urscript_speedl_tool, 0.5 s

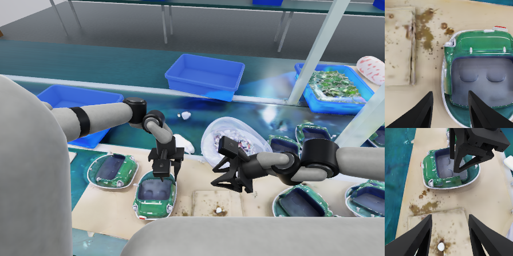R 67 469 268, -77 62 10, 18 6 98, 40. L -71 540 304, 4 90 -43, -100 4 0, 38. Base. Camera 651, 0 72 70, 100 0 0

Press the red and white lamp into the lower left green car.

speedl(in_tool([0.005, 0.007, -0.002, -0.02, 0.01, -0.02]), a=5) # right
rq_move(136) # right
speedl(in_tool([0.002, 0.000, -0.010, 0.00, -0.01, 0.00]), a=5) # left
rq_move(148) # left
set_base([0.000, 0.000, 0.000])
